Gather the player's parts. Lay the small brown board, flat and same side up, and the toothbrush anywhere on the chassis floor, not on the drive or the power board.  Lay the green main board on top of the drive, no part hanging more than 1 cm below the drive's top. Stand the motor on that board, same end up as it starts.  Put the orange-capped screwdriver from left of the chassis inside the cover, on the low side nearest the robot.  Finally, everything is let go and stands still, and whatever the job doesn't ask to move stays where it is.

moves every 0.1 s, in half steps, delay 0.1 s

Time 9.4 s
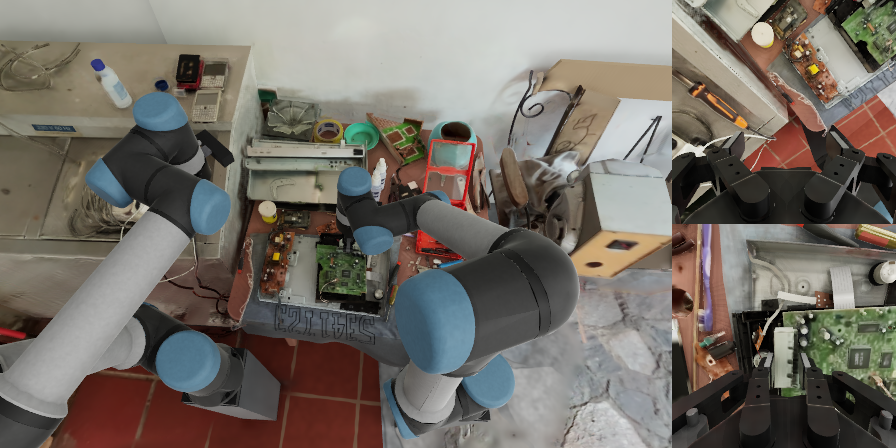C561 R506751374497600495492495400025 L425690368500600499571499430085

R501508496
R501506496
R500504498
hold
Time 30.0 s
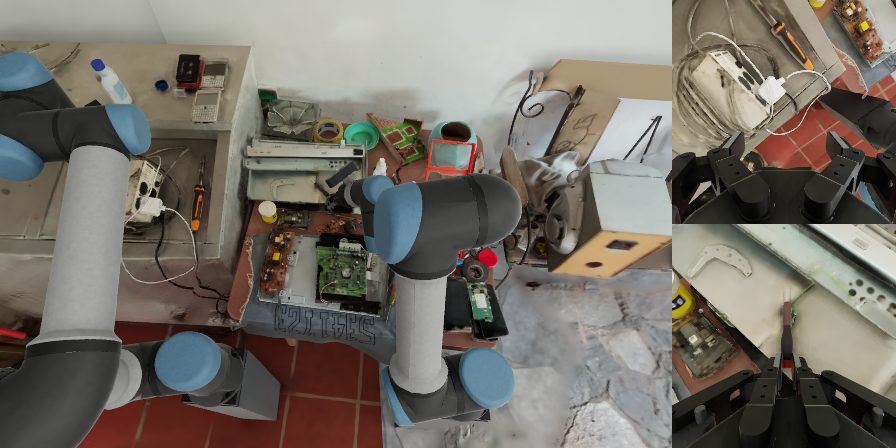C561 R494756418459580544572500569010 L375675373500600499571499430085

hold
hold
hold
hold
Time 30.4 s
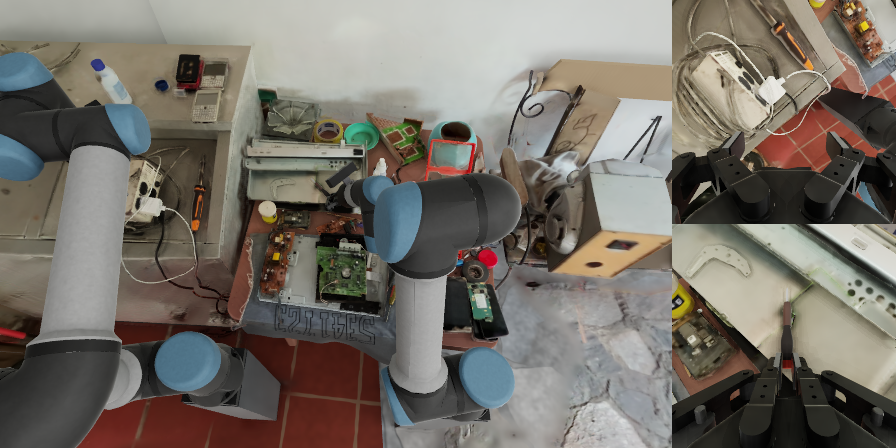C561 R494756419459579544573499569010 L375675373500600499571499430085

hold
R500500498498500500531
R500500498498500500531
R500500500498500500531
R500498500500500500531
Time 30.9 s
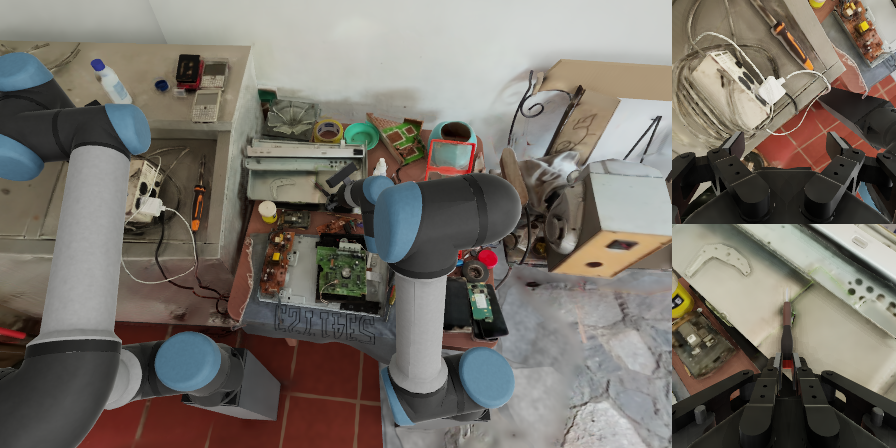C561 R494756418459580544573500569021 L375675373500600499571499430085

R508472492500500500520
R519446482502500500505
R540438465493486488500
R558436449484472473500
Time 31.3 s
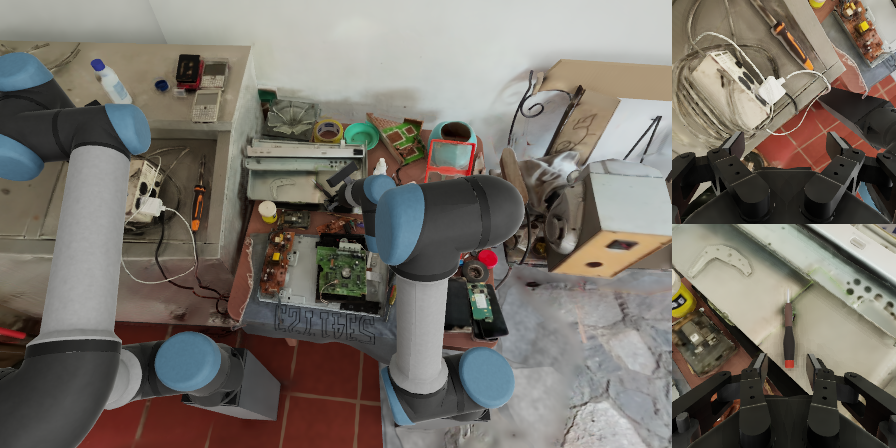C561 R496753417459580543572500569041 L375675373500600499571499430085

R583448432473450452492
R601460420463434435492
R614470416458422423487
R621474413453416418488
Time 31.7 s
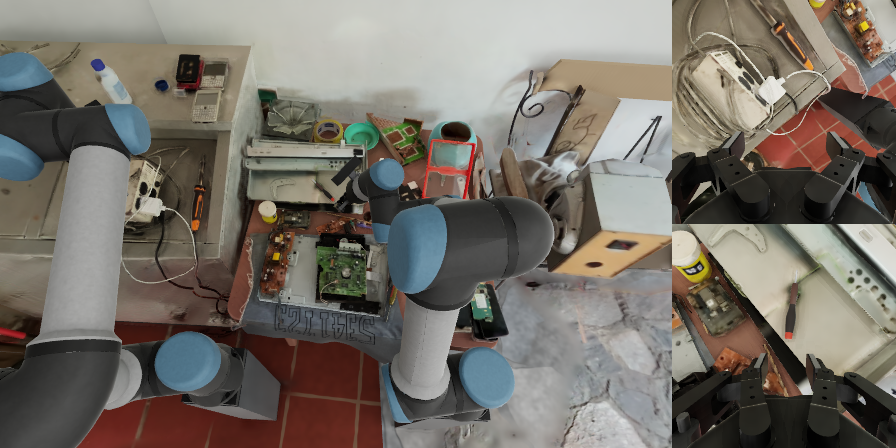C561 R506748409470592525556495583033 L375675373500600499571499430085

R625486420459424428493
R627496431464436439493
R626516450475456459500
R628536467486472474500
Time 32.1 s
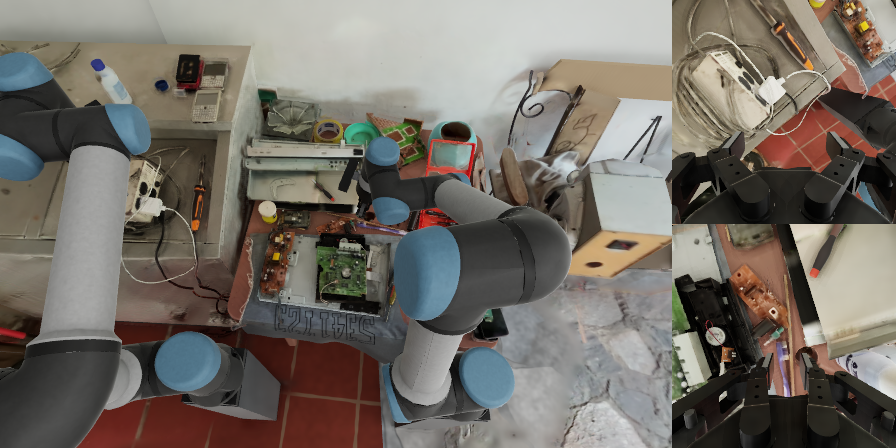C561 R521748400494600503528499596026 L375675373500600499571499430085

R603548483493484486500
R579558489498492493500
R549546494
R528534497
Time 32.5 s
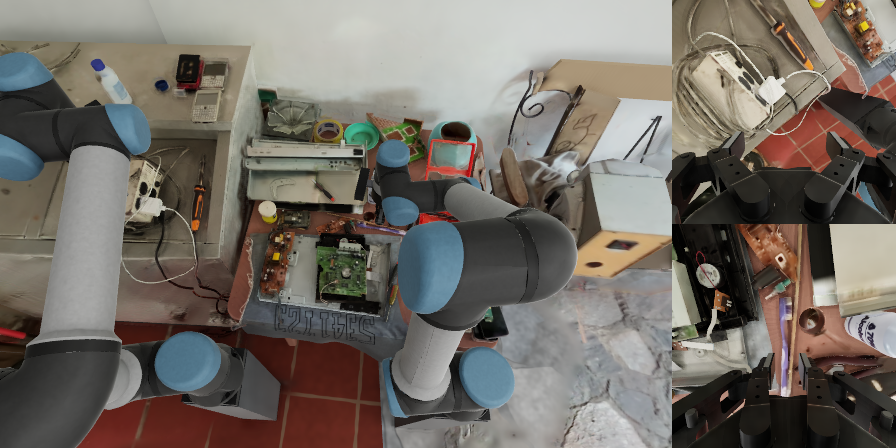C561 R533754398500600500521500598026 L375675373500600499571499430085

R515522500
R508514500
R504508499
hold
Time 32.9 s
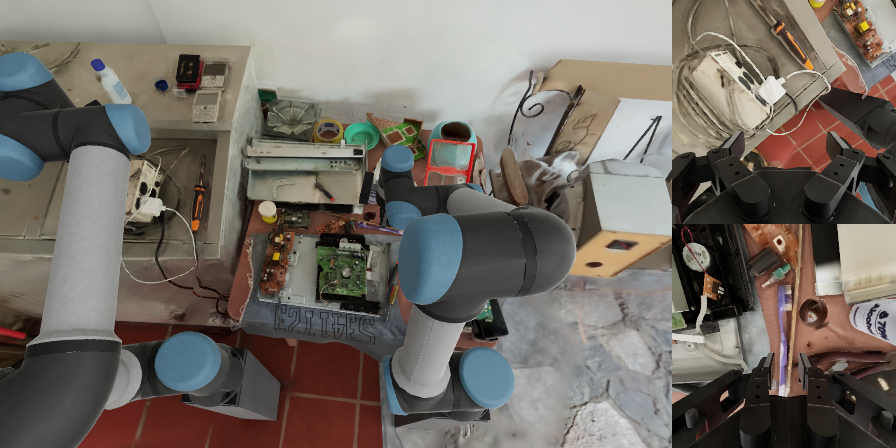C561 R535756398500600500521500598026 L375675373500600499571499430085

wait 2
R498496501
R498496501
R498496501
R498496501
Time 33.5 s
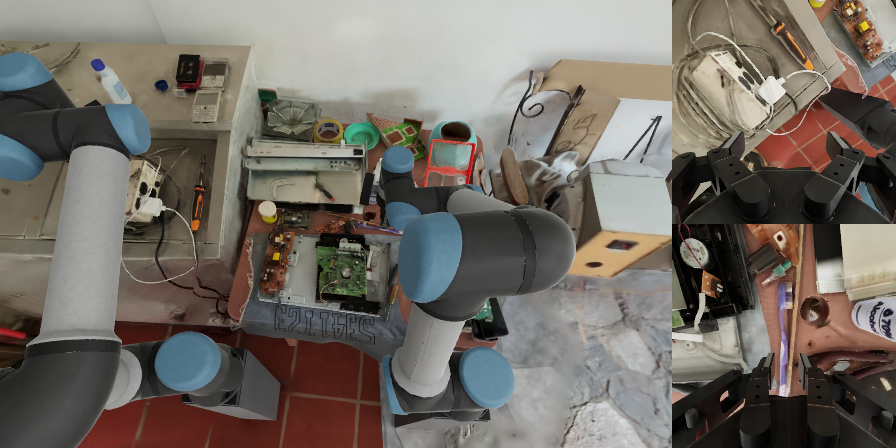C561 R535756397500600500521500598026 L375675373500600499571499430085

R498496501
R498496501
R498496501
R500496502
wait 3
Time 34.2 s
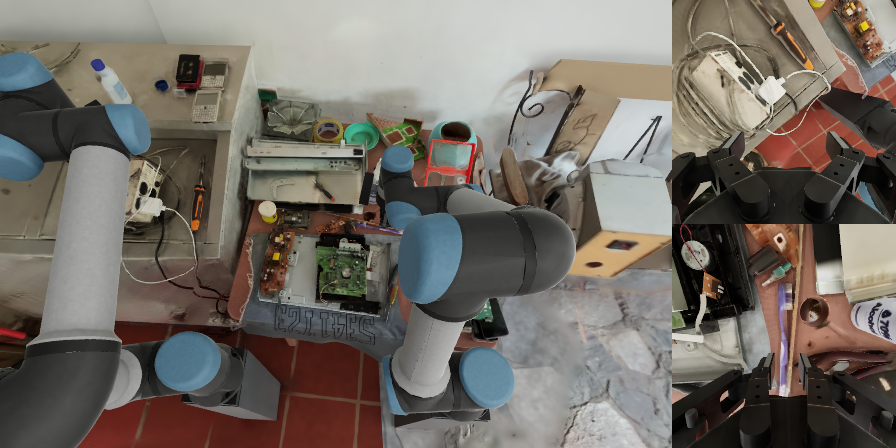C561 R534756398500600500521500598026 L375675373500600499571499430085

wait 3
R500516500
R500532500
R498542500
R499548498
R499546496
R500542494
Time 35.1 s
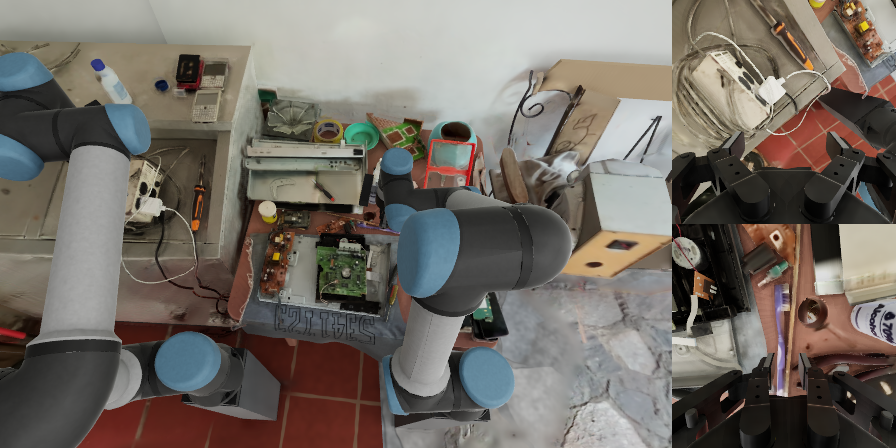C561 R534759398500600501521499598026 L375675373500600499571499430085

R500534494
R500528494
R500524492
R500520492
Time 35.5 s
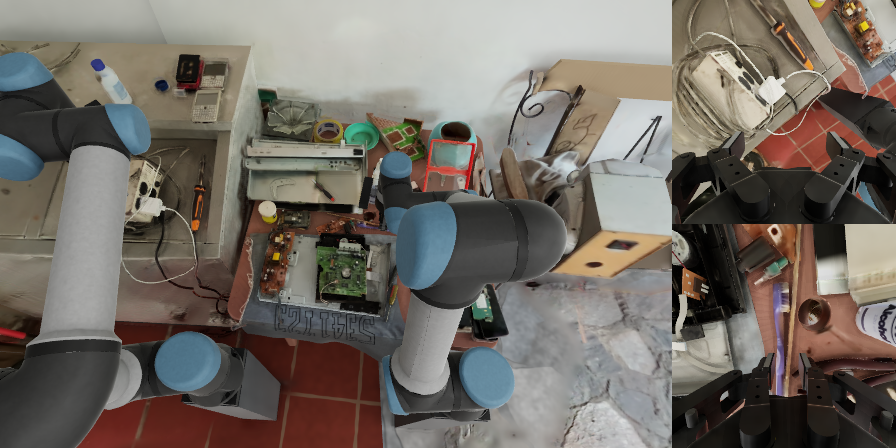C561 R534762398500600501521499598026 L375675373500600499571499430085

R500516492
R500514492
R500512494
R500510494
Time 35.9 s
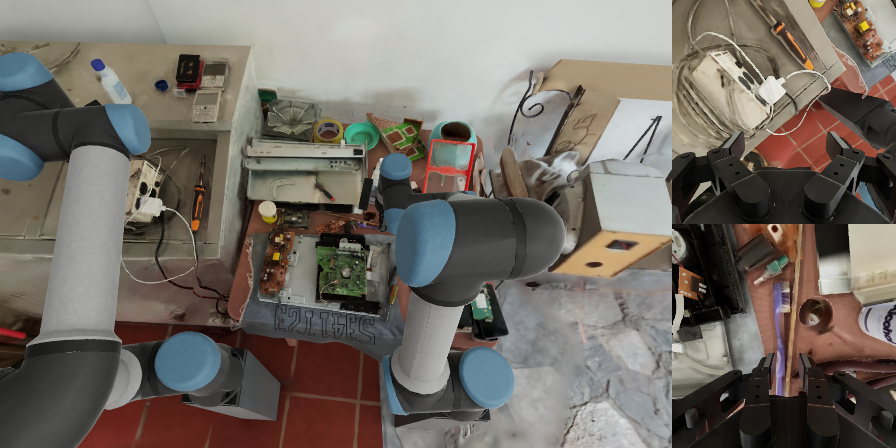C561 R534763398500600501521499598026 L375675373500600499571499430085

R499508496
R499504498
hold
hold
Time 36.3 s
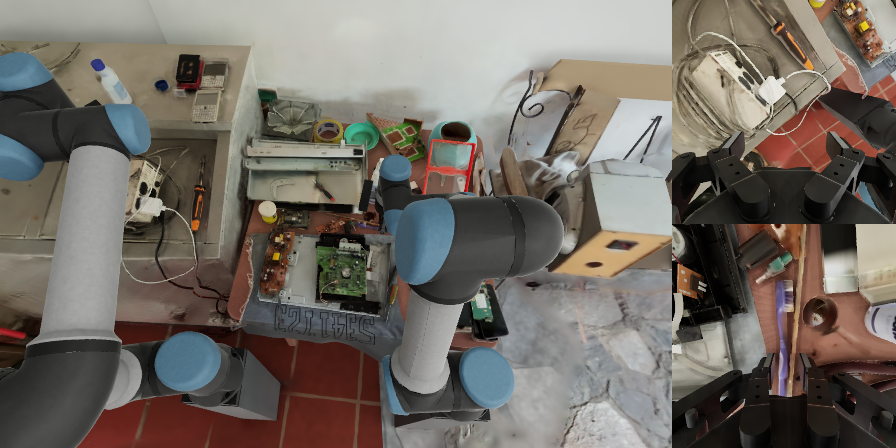C561 R534765397500600500521500598026 L375675373500600499571499430085

hold
R500498500500498500474
R502498500500498500474
R502498500500498500474
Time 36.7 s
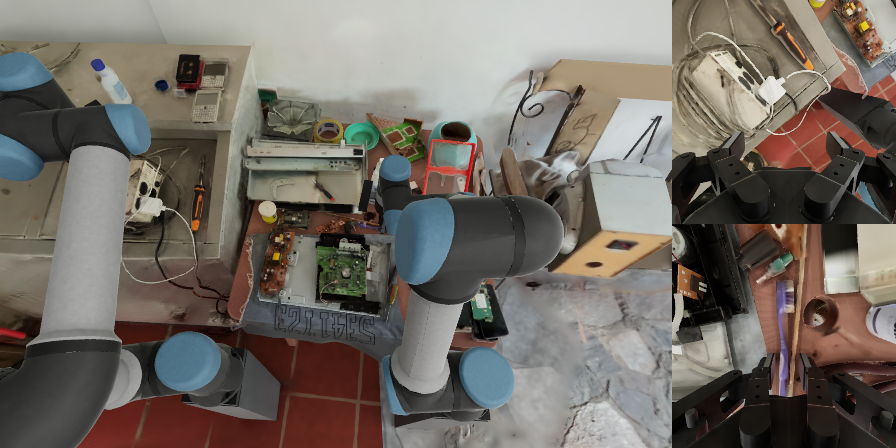C561 R534765397500600500521500598026 L375675373500600499571499430085

hold
R502498500500500500488
R502494500500500500491
R500470500500500500491
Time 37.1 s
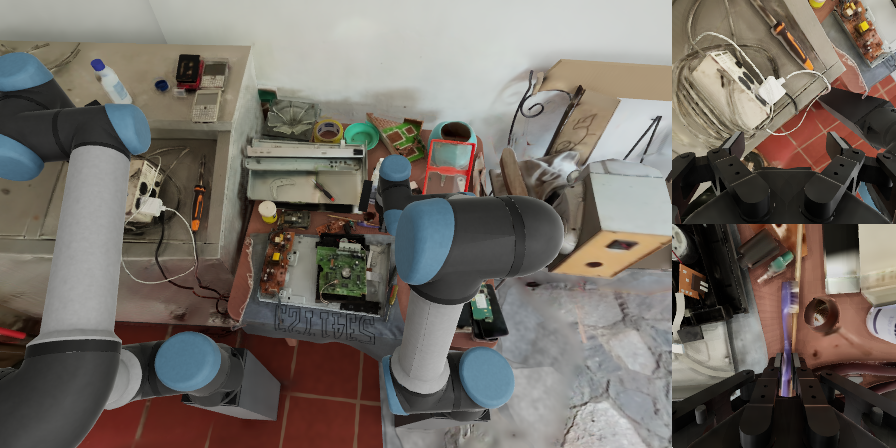C561 R534764397500600499520501598009 L375675373500600499571499430085

R498444501500502500491
R482410499500510500491
R468384498502520500491
R441380489502538500491
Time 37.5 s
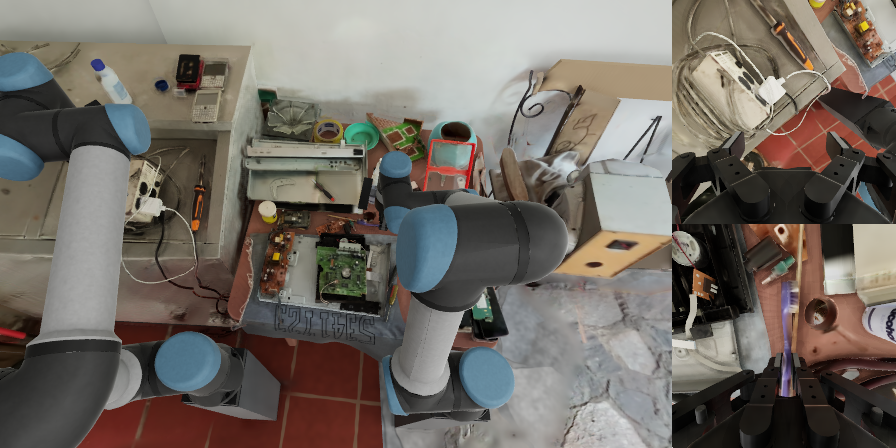C561 R533758397500600499522501597009 L375675373500600499571499430085

R421386480502554499491
R395412467502578499491
R375438456502598499491
R359460448502612499491
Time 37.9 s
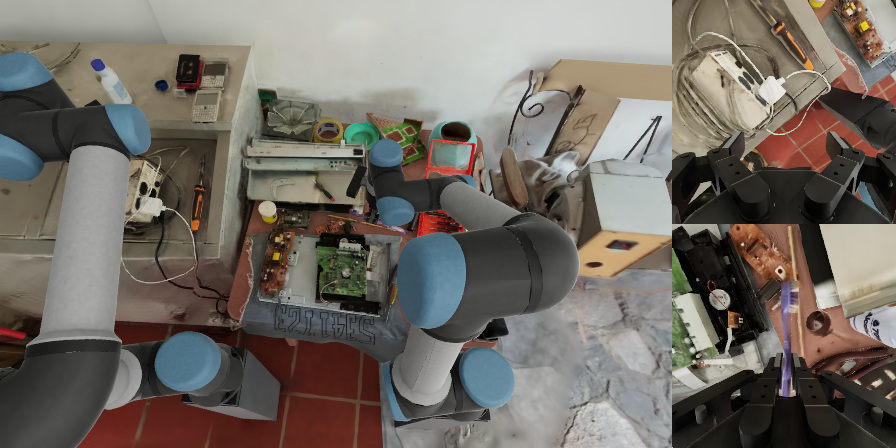C561 R523746393500600499546501589009 L375675373500600499571499430085

R348476441502622500491
R342486439502626500491
R339492436502628500491
R337496436502628500491
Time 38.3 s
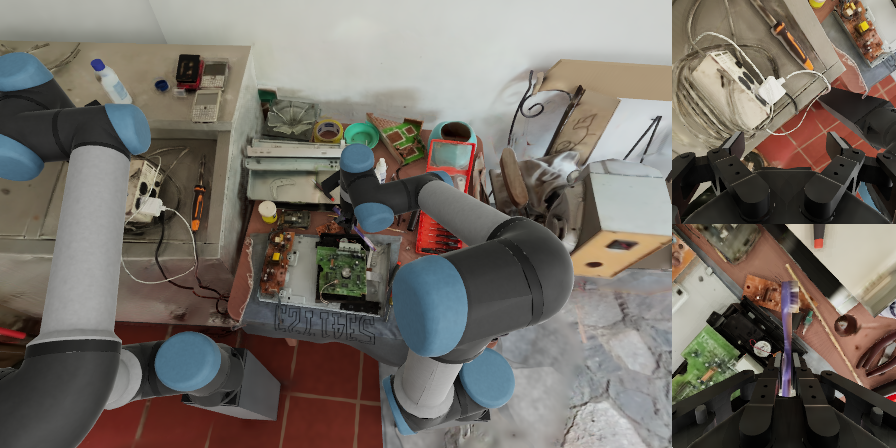C561 R502744385500600499587500550009 L375675373500600499571499430085

R335498433502630500491
R345506438500624500491
R356514441500620500491
R377532450500594500491
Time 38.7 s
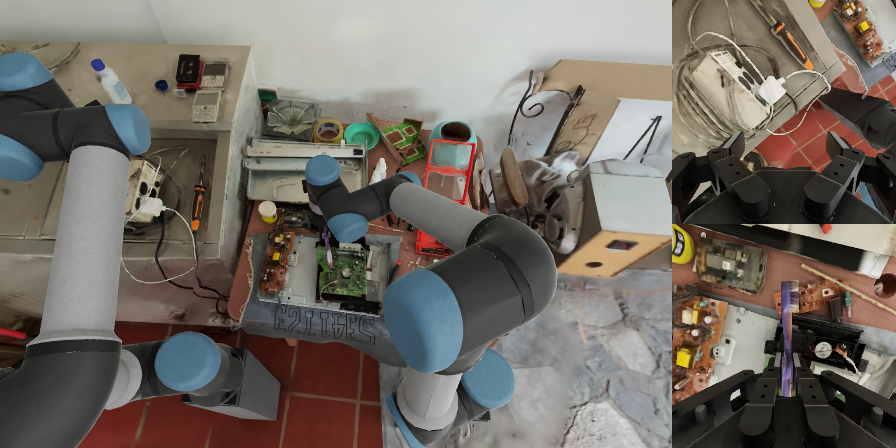C561 R486744378500600500600500506009 L375675373500600499571499430085

R393546456500570500491
R418556467500546500491
R435560473500530500491
R456546485502518500491
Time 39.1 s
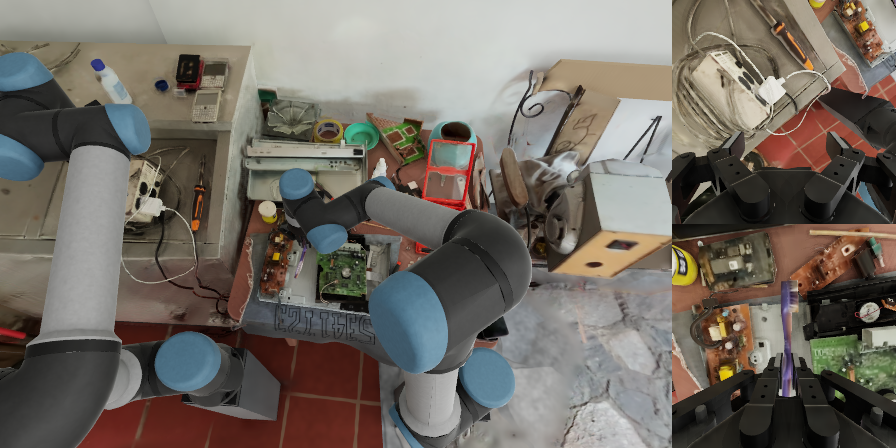C561 R474750373500600499598500478009 L375675373500600499571499430085

R473530491502510500491
R484516498
R492508500
R496504501
